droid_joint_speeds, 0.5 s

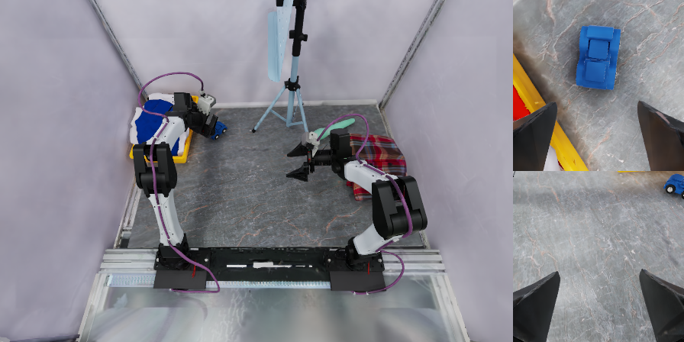R joints 11 90 48 9 -71 -31, 314 -85 161, 9 98 -18, 100 -9 -1, 84. L joints 0 122 98 -25 19 29, 542 261 105, 61 -34 -71, -56 -82 -9, 84. Camera -168 1 957, 49 4 -87, 1 -100 -4

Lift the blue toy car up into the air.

[0.00, 0.00, 0.00, -0.01, -0.01, -0.01, 0.00, 0.02, 0.12, 0.11, -0.08, 0.07, 0.17, 0.00]
